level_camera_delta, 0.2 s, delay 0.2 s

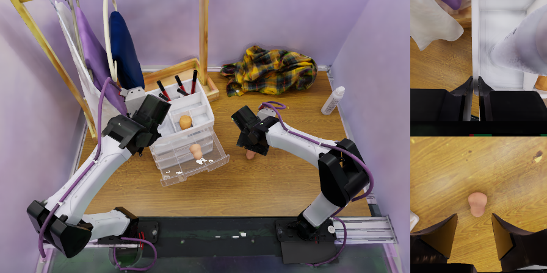R 181 884 462, 18 86 48, 93 1 -37, 59. L -190 716 422, -27 70 66, 93 0 38, 8. Camera 958, 0 87 50, 100 0 0

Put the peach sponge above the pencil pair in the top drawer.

R502500497498501499501 L501503499498500499492
